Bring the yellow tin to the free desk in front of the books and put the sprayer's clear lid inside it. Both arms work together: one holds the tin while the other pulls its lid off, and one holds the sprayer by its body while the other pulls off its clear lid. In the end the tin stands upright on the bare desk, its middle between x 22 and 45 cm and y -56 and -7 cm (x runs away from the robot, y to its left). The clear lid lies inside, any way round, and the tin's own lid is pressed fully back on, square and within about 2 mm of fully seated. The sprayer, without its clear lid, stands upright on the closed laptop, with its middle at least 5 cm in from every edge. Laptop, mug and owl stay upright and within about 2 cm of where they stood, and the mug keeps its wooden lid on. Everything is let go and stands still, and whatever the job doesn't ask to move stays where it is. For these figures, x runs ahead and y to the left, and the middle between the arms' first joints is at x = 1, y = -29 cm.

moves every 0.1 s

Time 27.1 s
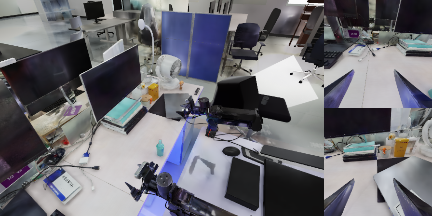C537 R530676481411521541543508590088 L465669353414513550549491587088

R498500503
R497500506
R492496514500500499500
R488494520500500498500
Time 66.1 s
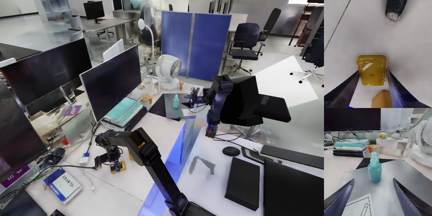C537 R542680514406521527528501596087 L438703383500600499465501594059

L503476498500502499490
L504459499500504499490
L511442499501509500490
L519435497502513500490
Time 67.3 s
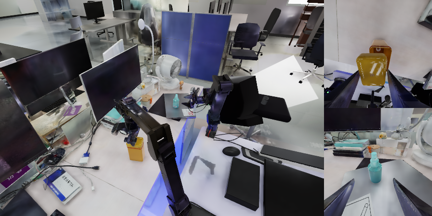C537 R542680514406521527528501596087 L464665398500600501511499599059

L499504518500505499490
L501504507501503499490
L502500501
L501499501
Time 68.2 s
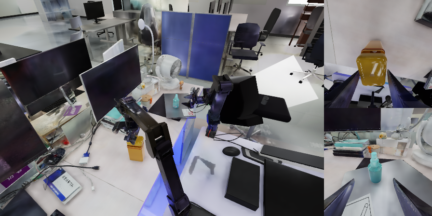C537 R542680514406521527528501596087 L463667401502600501514499599059

L501497501
L501498500
hold
hold
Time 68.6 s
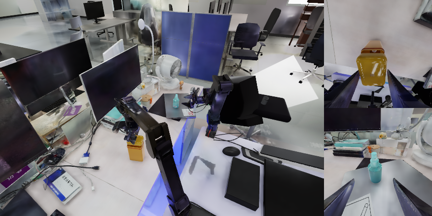C537 R542680514406521527528501596087 L464666401501600502514498599059

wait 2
L499502500499500501490
L498503499498501503490
L498506499498501503490
L498508500
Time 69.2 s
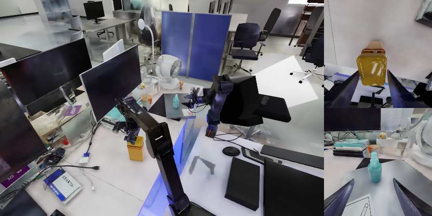C537 R542680514406521527528501596087 L463668401500600500515500599059

L498509500
L498509500
L501513499498500499490
L502519498496500498490
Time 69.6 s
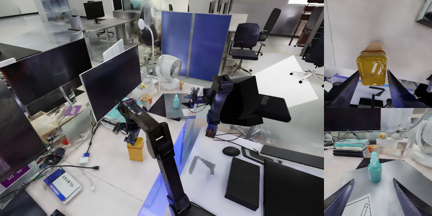C537 R542680514406521527528501596087 L463669401499600501515499599059

L503524496494500496490
L504530494492500495490
L505532493491500494490
L506532493490500493490
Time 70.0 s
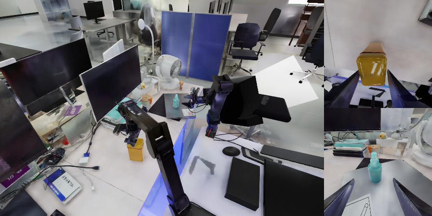C537 R542680514406521527528501596087 L463672401499600500515500599059

L506529493491500493490
L505525492492500495490
L504518495495500497490
L502511497498500499490
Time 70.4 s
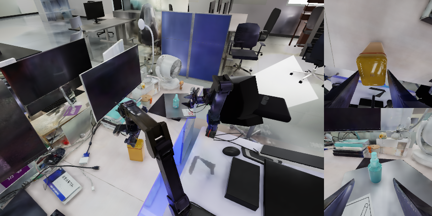C537 R542680514406521527528501596087 L463673401500600500515501599059

L501505499500500500490
L499499501502500501490
L500501501
L500502501
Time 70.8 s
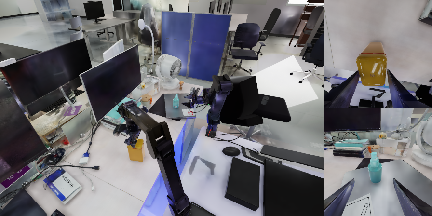C537 R542680514406521527528501596087 L463673401499600501515500599059

L500502501
L500502501
L500502501
L500502501
L500502501
L499502501
L499502501
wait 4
L500501501500500500520
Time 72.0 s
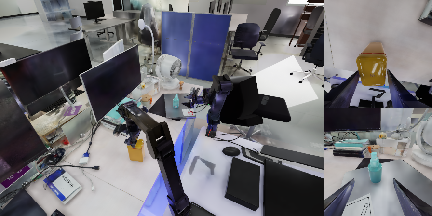C537 R542680514406521527528501596087 L463673401499600501515499599059

L500501501500500500520
L500500500499500500516
L501498497
L502497497
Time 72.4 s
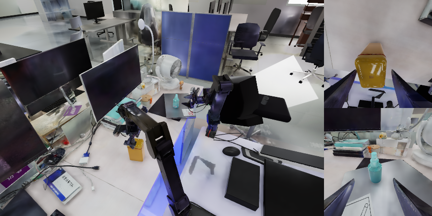C537 R542680514406521527528501596087 L463674401499600501516499599077

L501498498
L500498499
L499495499
L500492499
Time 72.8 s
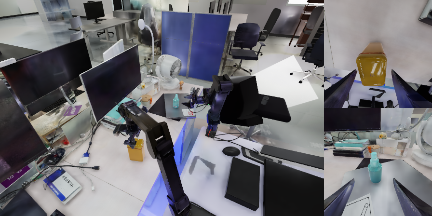C537 R542680514406521527528501596087 L463672401499600501516500599077

L499481500502500502500
L498471501505500504500
L496463502509500506500
L495459502512500508500
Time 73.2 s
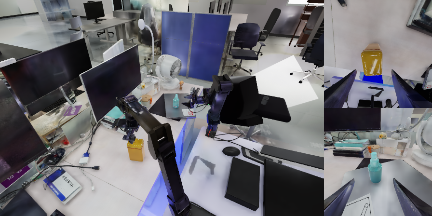C537 R542680514406521527528501596087 L462661402493599508516493598077

L496469502510500507500
L496479503508500506500
L497490503505500503500
L498496501502500502500
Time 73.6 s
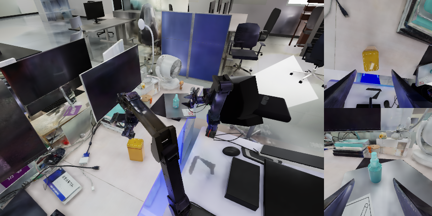C537 R542680514406521527528501596087 L461654402487598517516486598077

hold
hold
L498499501
hold
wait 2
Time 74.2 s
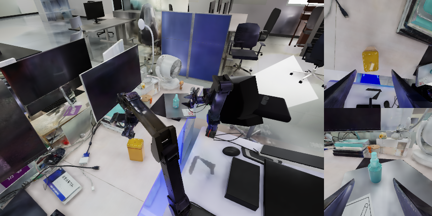C537 R542680514406521527528501596087 L461654403487598517516486598077

hold
hold
hold
hold
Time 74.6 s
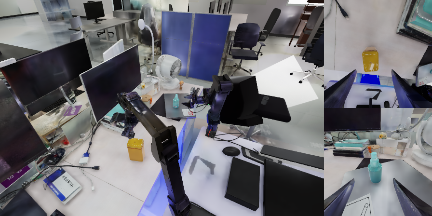C537 R542680514406521527528501596087 L461654403486598517516485598077

hold
hold
hold
hold
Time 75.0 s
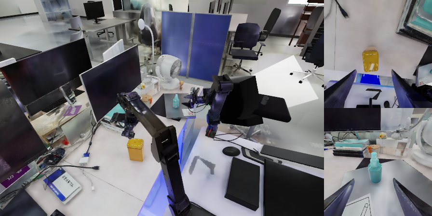C537 R542680514406521527528501596087 L461654403486598517516485598077

hold
hold
hold
hold
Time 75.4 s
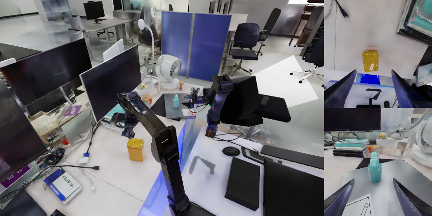C537 R542680514406521527528501596087 L461654403486598517516485598077

done
